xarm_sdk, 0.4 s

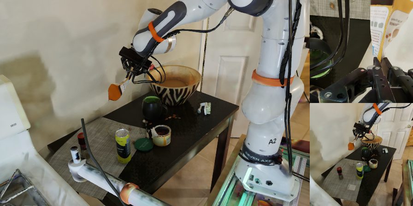R 639 -61 260, 43 4 -90, 86 28 42, 10. Camera -83 789 778, 48 -71 -52, -83 -56 -1
arm.set_servo_cartesian([639.0, -61.4, 260.1, 154.8, 5.2, 105.7])
arm.set_gripper_position(95)

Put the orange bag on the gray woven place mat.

arm.set_servo_cartesian([656.7, -3.6, 242.6, 154.2, 5.2, 100.3])
arm.set_gripper_position(0)
